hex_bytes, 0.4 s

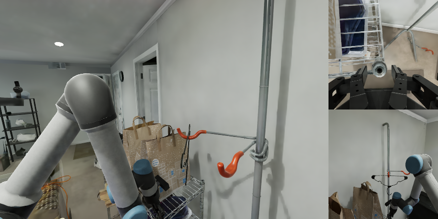R -50 607 596, 20 97 14, 60 0 -80, 45. Camera 525, 0 15 99, 100 3 0

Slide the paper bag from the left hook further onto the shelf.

806805805800800800F11
